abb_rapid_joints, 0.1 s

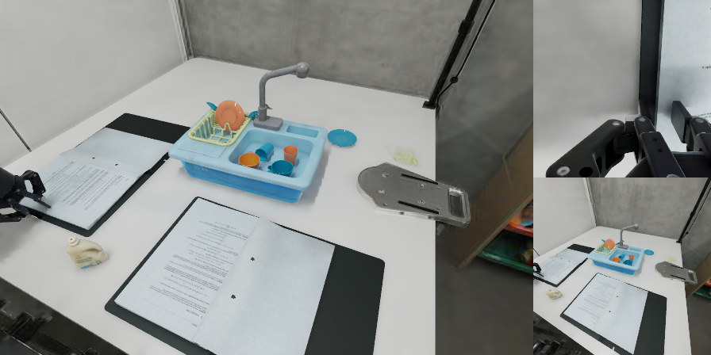R joints 61 49 -11 -128 34 187 111, 417 334 21, 28 1 -96, 96 2 28, 28. Camera 223 -369 559, 67 29 -69, 39 -92 0
MoveAbsJ [60.8,49.3,-10.8,-128.1,33.5,187.3,110.5], vmax, fine, tool0;
g_MoveTo 27.6;

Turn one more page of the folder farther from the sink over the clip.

MoveAbsJ [60.8,49.1,-11.0,-128.1,33.5,187.0,110.2], vmax, fine, tool0;
g_MoveTo 28.4;
